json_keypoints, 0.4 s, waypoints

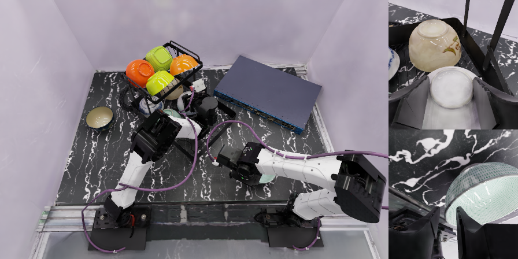R 123 -183 58, 18 -17 -97, 85 -47 24, 22. L 498 64 102, 88 48 -2, 48 -88 3, 56. Camera -126 25 850, 51 2 -86, 0 -100 -2
{"right": {"points": [101.8, -162.5, 174.7, 105.0, -173.1, 53.4, 140.6, -192.8, 63.2]}, "left": {"points": [393.1, 6.3, 105.1, 516.6, 30.6, 103.3, 480.0, 97.4, 101.3]}}

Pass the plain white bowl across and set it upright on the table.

{"right": {"points": [100.0, -165.3, 204.6, 101.8, -160.0, 82.2, 144.0, -184.0, 91.8]}, "left": {"points": [389.7, 6.5, 113.9, 509.3, 37.4, 110.6, 481.2, 89.4, 110.5]}}
